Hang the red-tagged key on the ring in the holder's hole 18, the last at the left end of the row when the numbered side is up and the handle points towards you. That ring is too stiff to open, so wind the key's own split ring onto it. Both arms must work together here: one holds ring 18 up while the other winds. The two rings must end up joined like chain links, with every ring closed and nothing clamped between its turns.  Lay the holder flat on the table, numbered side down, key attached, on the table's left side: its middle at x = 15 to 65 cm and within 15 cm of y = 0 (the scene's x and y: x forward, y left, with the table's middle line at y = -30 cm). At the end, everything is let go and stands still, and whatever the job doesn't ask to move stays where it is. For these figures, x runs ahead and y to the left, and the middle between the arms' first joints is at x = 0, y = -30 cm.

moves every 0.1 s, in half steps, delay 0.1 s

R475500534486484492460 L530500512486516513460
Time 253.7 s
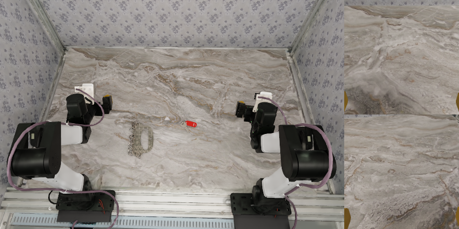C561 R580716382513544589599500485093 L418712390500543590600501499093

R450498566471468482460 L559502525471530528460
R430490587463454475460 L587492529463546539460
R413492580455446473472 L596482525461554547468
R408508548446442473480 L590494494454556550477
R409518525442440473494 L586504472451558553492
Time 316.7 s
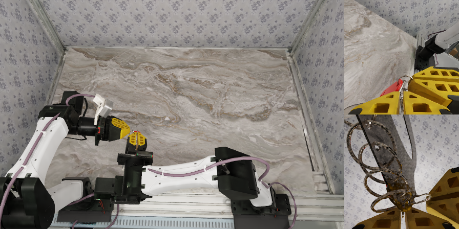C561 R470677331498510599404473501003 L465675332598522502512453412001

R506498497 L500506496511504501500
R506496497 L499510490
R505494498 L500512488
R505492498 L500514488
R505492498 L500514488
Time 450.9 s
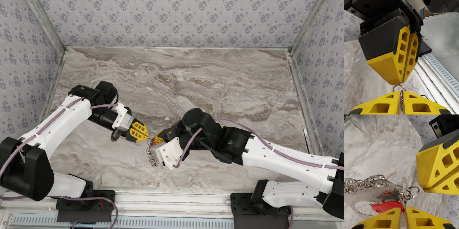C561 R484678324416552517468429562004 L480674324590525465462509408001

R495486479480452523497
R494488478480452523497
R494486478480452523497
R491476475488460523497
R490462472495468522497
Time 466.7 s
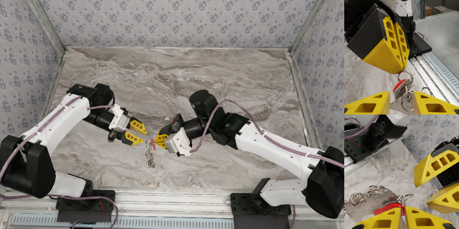C561 R484676322409539484460433562003 L478675324591525466463510408018

L496502491494502503500
L496502491494502503500
L496502491494502503500
L496500491494500503500
L496498491
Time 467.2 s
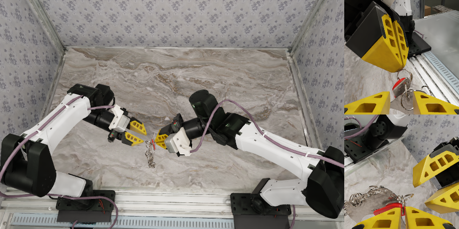C561 R484676322409539484460433562003 L477675324590525465462510408018

L497498494
L498498495
hold
hold
hold
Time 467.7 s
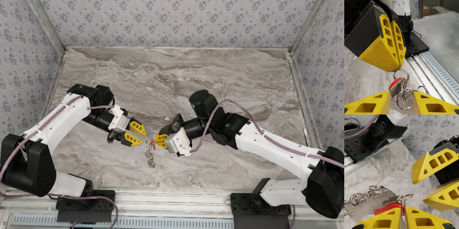C561 R484676322409539484460433562003 L477675324590525465462507408018

L502502496500500500494
L503504495500500500494
L506504494
L508504498
L511504501508500498500
L514504503508500498500
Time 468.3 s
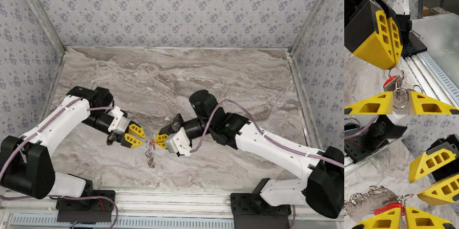C561 R484676322409539484460433562003 L477677322590525465463504407013

L514502503509502496500
L513500505509502496500
L512498507509502496500
L511498506509500496500
L509498505507500495500
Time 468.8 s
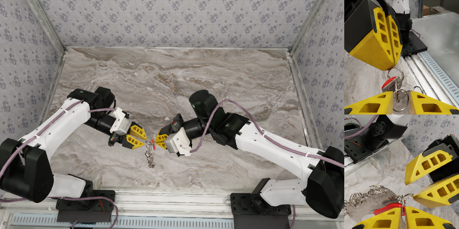C561 R484676322409539484460433562003 L478677322590526465463504407013

L509496505507502495500
L508496507509502496500
L506496506507502495500
L505494507506500497500
L504494505
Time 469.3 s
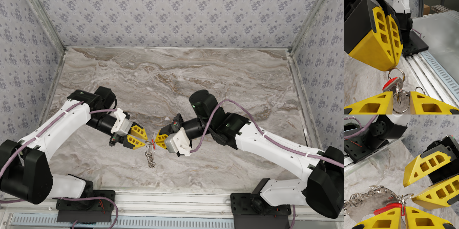C561 R484676322409539484460433562003 L478678322590526465462506408013

L503494504
L502494501
L500494500
L500494500
L500494500
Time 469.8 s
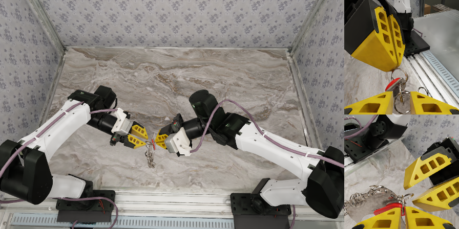C561 R484676322409539484460433562003 L479678323590526465462507408013

L500496500
hold
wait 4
L500496500498500499488
L500498500498500499488
hold
